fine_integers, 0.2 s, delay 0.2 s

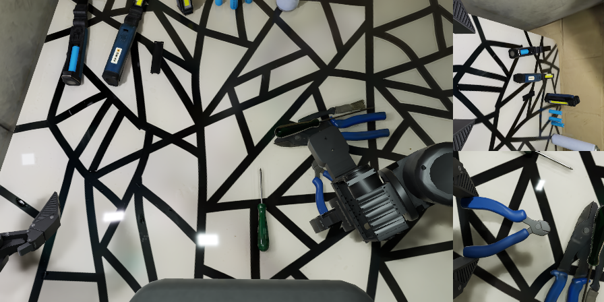R 230 -211 57, 3 -7 -100, 45 -89 7, 81. L 270 338 171, 80 -22 -56, -27 -96 -1, 108. Camera 145 2 846, 25 1 -97, 0 -100 -1
22972,-21092,5672,29866,7039,184,8143,26997,33784,17118,26527,-3673,14022,10780

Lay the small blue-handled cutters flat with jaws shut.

18526,-20029,4984,31047,2426,-30,4028,26997,33784,17118,26527,-3673,14022,10780
